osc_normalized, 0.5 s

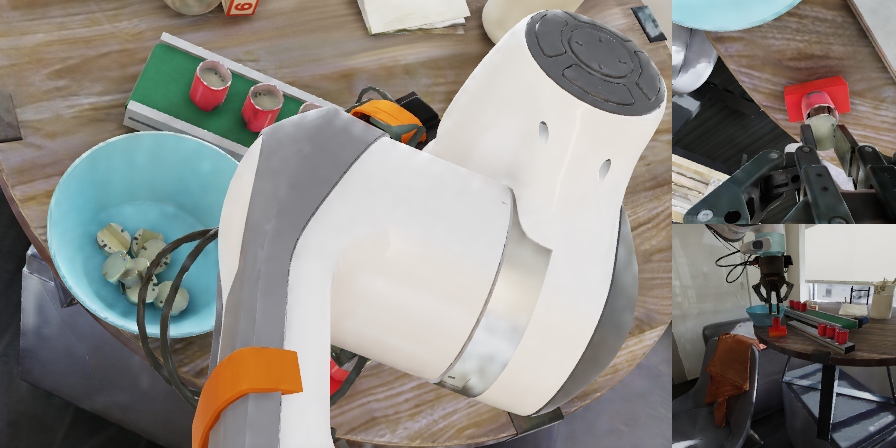R 491 -258 91, -5 -2 -100, 47 -88 -1, 23. Camera 298 0 711, 40 -34 -85, -14 -94 31

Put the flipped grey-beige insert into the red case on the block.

[0.016, -0.008, -0.033, 0.002, 0.007, -0.106, 1.00]
